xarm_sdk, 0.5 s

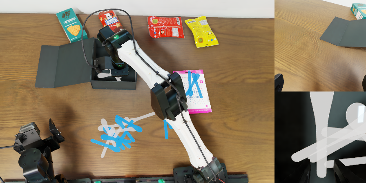R 440 14 29, 1 1 -100, 100 -1 1, 28. L 211 304 135, 89 25 -39, 30 -95 8, 90. Camera 31 45 924, 33 -10 -94, -11 -99 7
right.set_servo_cartesian([439.8, 13.8, 29.4, 179.2, -0.3, 89.2])
right.set_gripper_position(266)
left.set_servo_cartesian([211.2, 303.8, 135.0, 168.5, -66.4, 28.1])
left.set_gripper_position(850)

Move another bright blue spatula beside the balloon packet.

right.set_servo_cartesian([426.6, 14.7, 128.9, 172.5, -5.7, 82.2])
right.set_gripper_position(268)
left.set_servo_cartesian([211.3, 303.8, 135.2, 168.6, -66.5, 28.0])
